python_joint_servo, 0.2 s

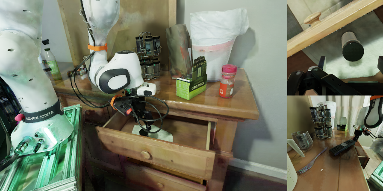R joints 4 25 -12 -161 -21 192 -4, 360 -22 -110, 10 -1 -100, -32 95 -4, 87. Camera 218 -583 345, 24 86 -46, 94 -32 -9
arm.servo_j([0.075, 0.436, -0.214, -2.808, -0.369, 3.345, -0.064])
arm.gripper.move(0.087)

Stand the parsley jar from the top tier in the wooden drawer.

arm.servo_j([-0.157, 0.056, 0.011, -2.948, -0.267, 3.100, -0.200])
arm.gripper.move(0.088)
